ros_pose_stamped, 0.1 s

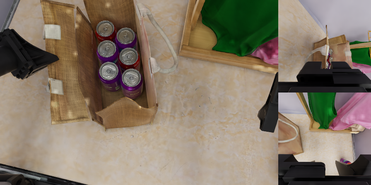R 285 -249 301, 53 3 -85, 6 -100 -1, 74. L 341 259 207, 74 -39 -54, 24 -60 76, 2. Camera 147 -3 762, 27 6 -96, 22 -98 0
right_pose: {position: {x: 0.2855, y: -0.2486, z: 0.3007}, orientation: {x: -0.961, y: -0.027, z: -0.274, w: 0.011}}
right_gripper: {position: 0.0740}
left_pose: {position: {x: 0.3411, y: 0.2589, z: 0.2070}, orientation: {x: 0.832, y: 0.282, z: 0.330, w: 0.346}}
left_gripper: {position: 0.0025}

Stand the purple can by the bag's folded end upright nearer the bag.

right_pose: {position: {x: 0.3312, y: -0.1778, z: 0.3076}, orientation: {x: -0.945, y: -0.130, z: -0.297, w: 0.046}}
right_gripper: {position: 0.0736}
left_pose: {position: {x: 0.3410, y: 0.2588, z: 0.2070}, orientation: {x: 0.832, y: 0.281, z: 0.329, w: 0.346}}
left_gripper: {position: 0.0000}
